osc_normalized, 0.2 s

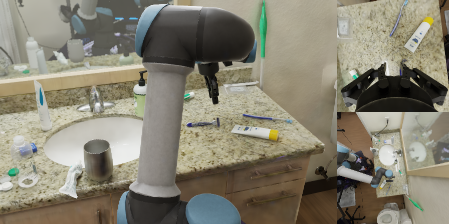R 552 396 100, 16 -13 -98, -65 -76 0, 45. Camera -489 -312 733, 65 58 -49, 67 -74 0

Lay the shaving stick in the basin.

[-0.124, 0.016, -0.061, -0.002, 0.003, 0.012, -0.06]
